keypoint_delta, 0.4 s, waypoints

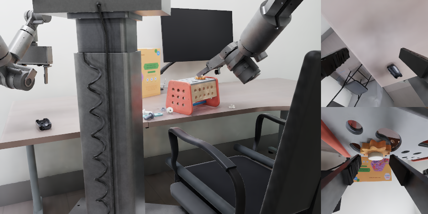R 216 189 1473, -70 58 42, -51 1 -86, 52. L -607 199 1342, -3 100 -2, 99 2 -13, 96. Camera 369, 0 24 97, 100 1 0

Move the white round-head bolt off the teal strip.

R496481493500504493506505500
